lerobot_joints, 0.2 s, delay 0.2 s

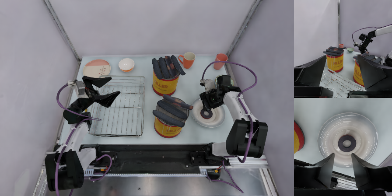R joints -8 79 55 -46 -12 -31, 273 -324 107, 36 16 -92, 42 -91 1, 47. L joints 7 57 25 81 57 -44, 246 179 366, 46 -79 41, -87 -50 1, 86. Camera -176 11 953, 52 2 -86, 0 -100 -2
{"right_j1.pos": -7.9, "right_j2.pos": 78.9, "right_j3.pos": 55.4, "right_j4.pos": -46.4, "right_j5.pos": -12.2, "right_j6.pos": -30.7, "right_grip.pos": 54, "left_j1.pos": 6.6, "left_j2.pos": 57.3, "left_j3.pos": 24.8, "left_j4.pos": 80.7, "left_j5.pos": 57.0, "left_j6.pos": -44.2, "left_grip.pos": 99}

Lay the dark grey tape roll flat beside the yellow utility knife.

{"right_j1.pos": -7.0, "right_j2.pos": 80.9, "right_j3.pos": 53.3, "right_j4.pos": -44.8, "right_j5.pos": -11.4, "right_j6.pos": -29.7, "right_grip.pos": 52, "left_j1.pos": 6.6, "left_j2.pos": 57.3, "left_j3.pos": 24.8, "left_j4.pos": 80.7, "left_j5.pos": 57.0, "left_j6.pos": -44.2, "left_grip.pos": 100}
